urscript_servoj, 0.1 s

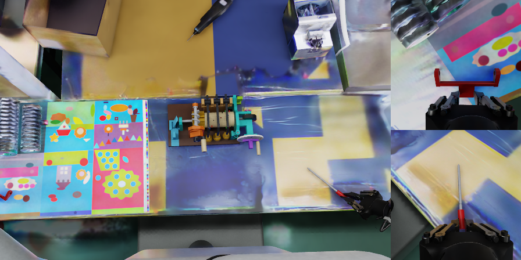R joints 53 -34 -122 95 20 -4 -42, 204 -462 21, 32 34 -88, 72 -69 0, 12. L joints 150 36 -29 -56 -85 18 35, 235 693 25, -26 13 -96, -47 -88 1, 30. Camera 136 23 1135, 26 -1 -96, -3 -100 0
servoj([0.9237, -0.6018, -2.1318, 1.6606, 0.3417, -0.0721, -0.7300]) # right
rq_move(221) # right
servoj([2.6202, 0.6279, -0.5022, -0.9759, -1.4869, 0.3211, 0.6094]) # left
rq_move(171) # left

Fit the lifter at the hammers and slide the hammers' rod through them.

servoj([0.8447, -0.6071, -2.0027, 1.7436, 0.3520, -0.1129, -0.7809]) # right
rq_move(255) # right
servoj([2.4020, 0.6072, -0.3934, -1.1311, -1.4113, 0.3355, 0.5741]) # left
rq_move(255) # left
